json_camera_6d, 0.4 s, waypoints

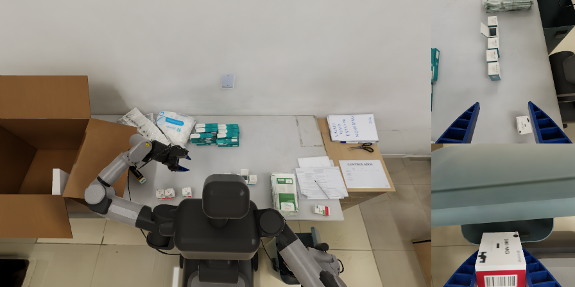R 516 642 1230, 18 43 88, -4 90 -43, 41. L -145 109 1133, 67 39 63, -7 88 -47, 55. Camera 1429, -1 -48 -88
{"right": {"position": [0.516, 0.642, 1.230], "rotation": [0.983, -0.040, -0.182, -0.043, 0.901, -0.431], "gripper": 0.041}, "left": {"position": [-0.145, 0.109, 1.133], "rotation": [0.735, -0.277, -0.619, -0.068, 0.878, -0.473], "gripper": 0.055}}

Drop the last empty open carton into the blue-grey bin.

{"right": {"position": [0.515, 0.637, 1.223], "rotation": [0.982, -0.046, -0.184, -0.038, 0.903, -0.429], "gripper": 0.056}, "left": {"position": [-0.145, 0.109, 1.133], "rotation": [0.735, -0.276, -0.619, -0.068, 0.878, -0.473], "gripper": 0.056}}
